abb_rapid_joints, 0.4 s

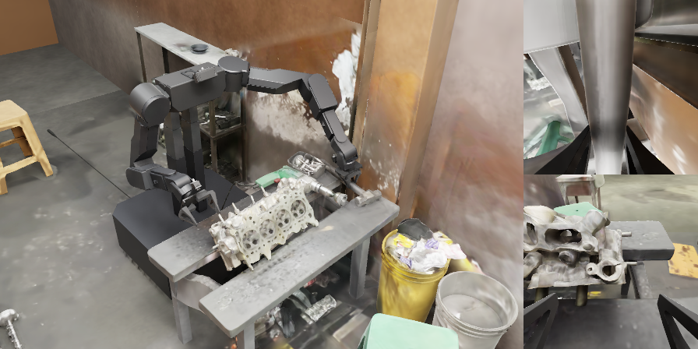R joints 14 5 -3 -123 -6 -1 41, 371 -232 117, 93 -1 -38, -2 -100 -2, 99. L joints 75 -47 -113 63 -91 -10 54, 513 429 22, 10 20 -98, 21 95 21, 31. Camera 1494 -986 1219, -61 56 -56, 67 74 0
T_ROB_R: MoveAbsJ [13.7,4.9,-2.8,-122.7,-6.4,-1.3,41.4], vmax, fine, tool0;
T_ROB_R: g_MoveTo 99.3;
T_ROB_L: MoveAbsJ [75.3,-46.7,-112.8,63.2,-91.4,-10.4,53.9], vmax, fine, tool0;
T_ROB_L: g_MoveTo 30.9;

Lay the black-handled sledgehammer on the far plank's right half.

T_ROB_L: MoveAbsJ [81.0,-50.3,-113.6,68.5,-93.7,-7.3,57.4], vmax, fine, tool0;
T_ROB_L: g_MoveTo 0.0;
